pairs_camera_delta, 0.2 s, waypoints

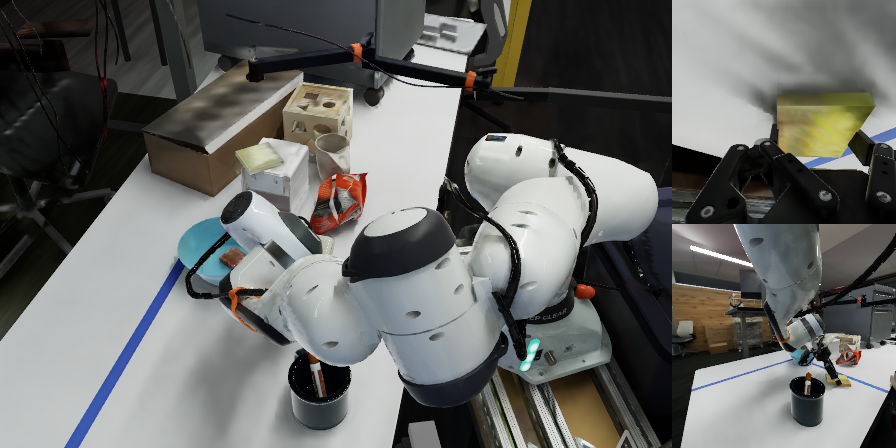R 7 149 1301, 49 52 70, -38 -60 71, 74. Camera 987, 0 -75 -66

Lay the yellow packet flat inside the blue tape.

position x=-15 y=+0 z=+2 rotation rx=+0.4 ry=-1.4 rz=+0.9 grip=-39
